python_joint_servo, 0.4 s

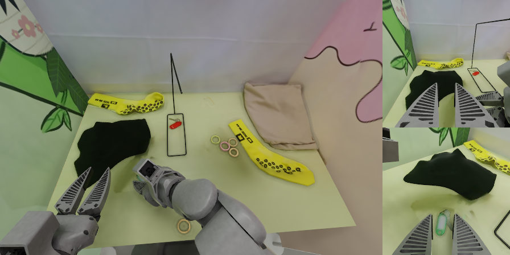R joints -47 -6 -42 -98 -10 -54 21, 445 158 21, 38 52 -76, 81 -58 0, 47. L joints 102 0 -5 -130 -1 13 -7, 420 244 151, 91 -5 -41, -5 -100 0, 37. Base. Head 0 54. Camera 289 34 586, 53 -8 -85, -6 -100 6
right.servo_j([-0.826, -0.097, -0.727, -1.706, -0.176, -0.941, 0.362])
right.gripper.move(0.047)
left.servo_j([1.772, -0.001, -0.088, -2.276, -0.020, 0.224, -0.123])
left.gripper.move(0.037)
base.move(0.000, 0.000, 0.000)
head.move(0.000, 0.937)

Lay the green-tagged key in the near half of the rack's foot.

right.servo_j([-0.830, -0.095, -0.723, -1.709, -0.175, -0.948, 0.361])
right.gripper.move(0.038)
left.gripper.move(0.038)
head.move(0.000, 0.936)
